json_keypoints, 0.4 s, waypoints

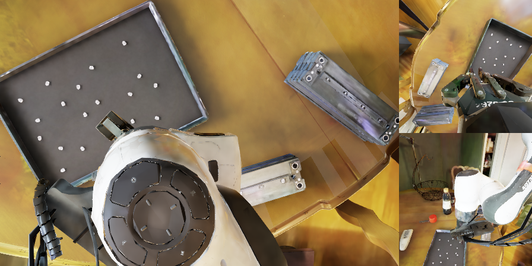R 506 206 76, -1 0 -100, 66 75 0, 22. Camera 583 223 681, -9 -15 -98, 2 -99 15
{"arm": {"points": [506.6, 205.6, 196.4, 491.6, 189.9, 76.5, 519.6, 221.7, 76.3]}}

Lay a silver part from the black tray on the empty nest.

{"arm": {"points": [540.0, 224.7, 135.7, 525.6, 209.3, 15.7, 554.4, 239.7, 15.7]}}
